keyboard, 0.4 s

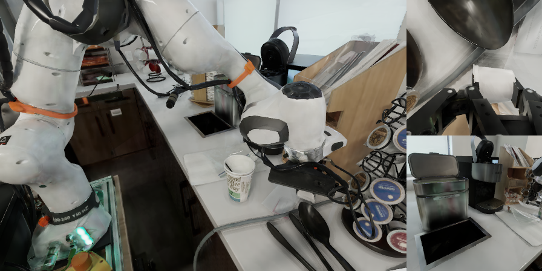R 269 454 425, 26 96 14, -80 14 59, 39. Camera 480, -4 49 87, 100 8 0

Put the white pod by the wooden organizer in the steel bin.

> a8 r25 s2 x39
